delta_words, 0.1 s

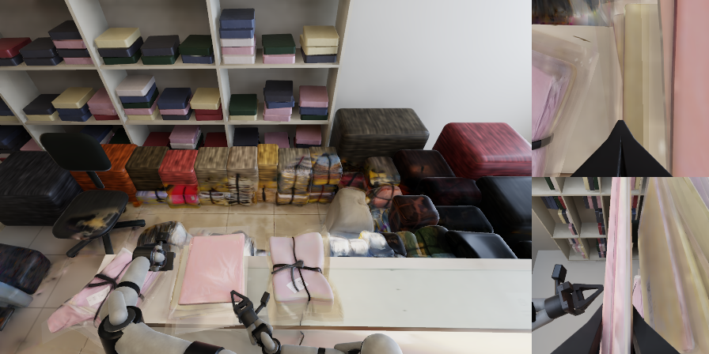R -144 1065 420, -60 1 80, 0 100 -1, 15. L -412 1013 525, 1 92 38, 100 -1 0, 0. Camera 1212, -1 71 71, 100 2 0

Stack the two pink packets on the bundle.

R right 1 up 7 away 3 tipaway 1 tipleft 1 close 4 L left 4 up 1 near 3 tipnear 1 tipleft 1
